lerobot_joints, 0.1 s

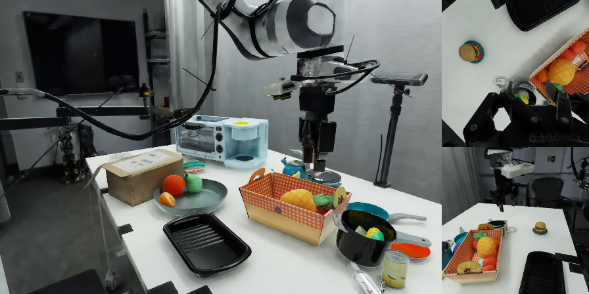R joints -2 12 -2 -109 -3 118 34, 587 -52 230, -7 -4 -100, 59 81 -7, 69. Camera 91 -381 421, 59 77 -25, 79 -61 -2
{"j1.pos": -2.0, "j2.pos": 12.0, "j3.pos": -2.2, "j4.pos": -109.0, "j5.pos": -2.7, "j6.pos": 117.7, "j7.pos": 33.6, "grip.pos": 78}

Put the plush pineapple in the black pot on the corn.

{"j1.pos": -1.1, "j2.pos": 18.3, "j3.pos": -2.2, "j4.pos": -101.8, "j5.pos": -0.5, "j6.pos": 118.4, "j7.pos": 42.4, "grip.pos": 77}
